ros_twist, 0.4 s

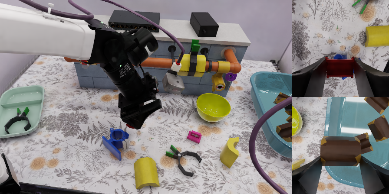R 290 -383 158, 68 13 -72, 9 -99 -9, 71. L 230 42 111, 8 -47 -88, -98 -19 1, 48. Camera -113 2 519, 72 5 -69, 11 -99 4

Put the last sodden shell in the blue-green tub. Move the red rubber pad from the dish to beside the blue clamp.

right_twist: {linear: {x: 0.137, y: -0.094, z: -0.112}, angular: {x: -0.04, y: 0.08, z: 0.25}}
right_gripper: {position: 0.031}
left_twist: {linear: {x: 0.022, y: -0.061, z: -0.113}, angular: {x: 0.07, y: 0.01, z: -0.20}}
left_gripper: {position: 0.006}
